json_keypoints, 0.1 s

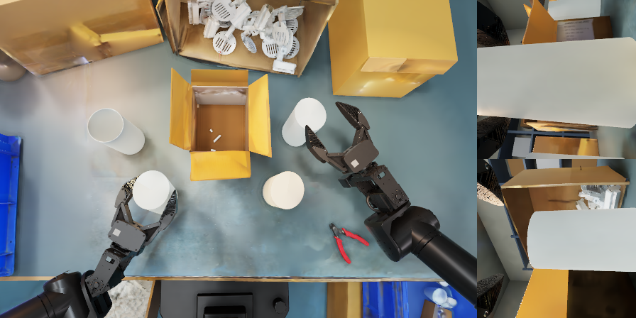R 529 -223 228, 79 61 5, -61 80 0, 92. L 366 159 181, 89 -46 4, 46 89 1, 80. Camera 308 1 871, 16 -5 -99, 0 -100 5
{"right": {"points": [433.8, -295.6, 222.4, 563.1, -267.5, 227.9, 495.2, -178.4, 228.2]}, "left": {"points": [259.6, 213.9, 176.1, 389.2, 203.5, 181.9, 343.1, 114.2, 181.1]}}

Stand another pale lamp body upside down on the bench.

{"right": {"points": [433.9, -295.6, 222.6, 563.3, -267.6, 228.0, 495.2, -178.3, 228.3]}, "left": {"points": [256.7, 212.2, 160.4, 383.7, 196.9, 166.1, 342.6, 117.4, 165.4]}}
